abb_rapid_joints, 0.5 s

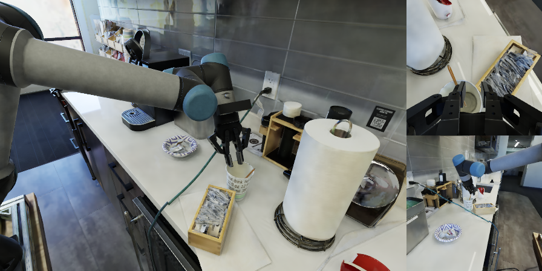R joints -204 -62 80 -112 -123 87, 624 -283 172, -17 -52 -84, -92 38 -5, 24. Camera 234 -574 552, 57 63 -53, 75 -66 2
MoveAbsJ [-204.4,-62.2,80.3,-112.5,-122.8,87.3], vmax, fine, tool0;
g_MoveTo 24.1;

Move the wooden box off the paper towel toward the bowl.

MoveAbsJ [-220.3,-76.1,96.4,-110.5,-93.3,107.2], vmax, fine, tool0;
g_MoveTo 24.2;
